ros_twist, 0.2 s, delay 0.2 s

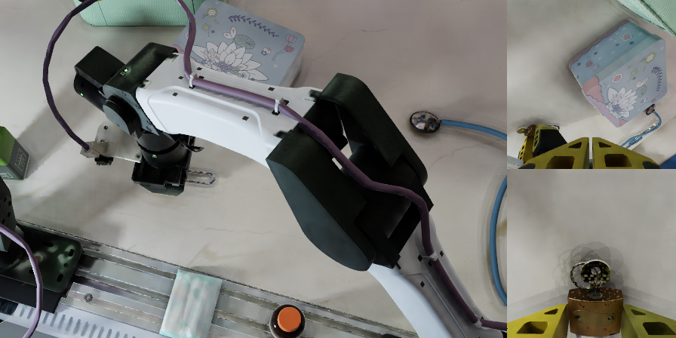R 173 128 18, 6 5 -100, 99 15 6, 29. L 338 263 172, 12 -53 -84, 73 -53 44, 0. Camera -92 -70 701, 40 11 -91, 28 -96 0

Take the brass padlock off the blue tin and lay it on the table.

right_twist: {linear: {x: 0.002, y: -0.003, z: -0.001}, angular: {x: 0.00, y: 0.01, z: -0.02}}
right_gripper: {position: 0.000}
left_twist: {linear: {x: 0.000, y: 0.000, z: 0.000}, angular: {x: 0.00, y: 0.00, z: 0.00}}
left_gripper: {position: 0.000}
